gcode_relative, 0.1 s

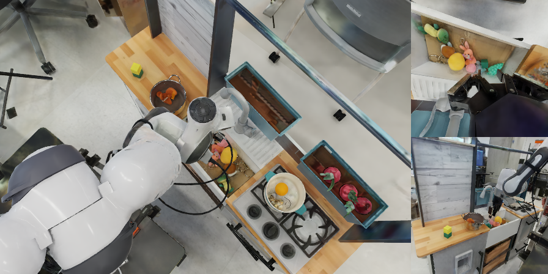R 677 -57 16, 13 6 -99, -13 99 5, 50. Camera 422 -280 1064, 22 19 -96, 66 -75 0

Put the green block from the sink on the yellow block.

G91 G1 X4.0 Y-0.4 Z-12.8 A0.0 B0.0 C0.0 S49.4
